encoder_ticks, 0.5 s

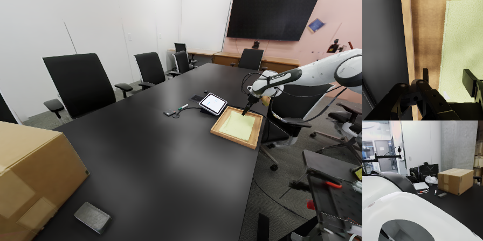R joints -62 79 20 -52 -11 136 -50, 523 -603 31, 22 -1 -98, 1 100 0, 45. Camera 492 440 574, 42 -70 -57, -85 -53 2
1343,2944,2274,1457,1920,3599,1481,45

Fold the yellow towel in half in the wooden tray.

1327,2833,2276,1335,1920,3605,1504,45
